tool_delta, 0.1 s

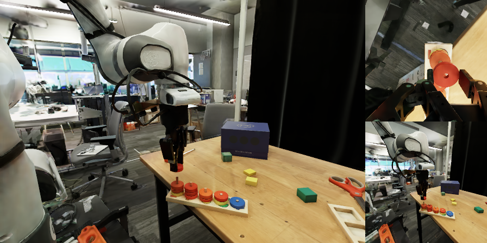R -22 216 462, 0 100 0, 33 0 94, 36. Camera 319, 0 21 98, 100 2 0

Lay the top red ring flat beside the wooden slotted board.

R501498501500500500464
